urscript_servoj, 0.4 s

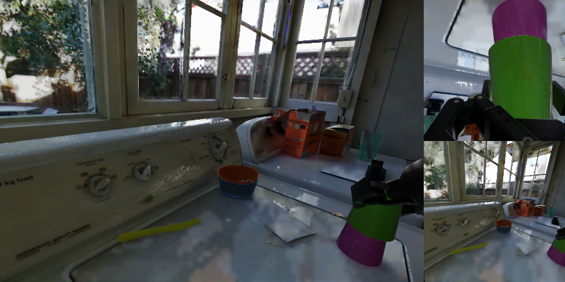R joints -10 7 55 -139 -66 121 140, 434 225 107, 52 -48 -71, 71 70 4, 67. Camera 346 690 306, 77 -58 -26, -58 -81 7
servoj([-0.1763, 0.1302, 0.9683, -2.4344, -1.1597, 2.1144, 2.4419])
rq_move(54)

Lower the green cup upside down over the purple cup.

servoj([-0.1237, 0.2745, 0.9233, -2.3837, -1.2543, 2.0415, 2.5250])
rq_move(175)
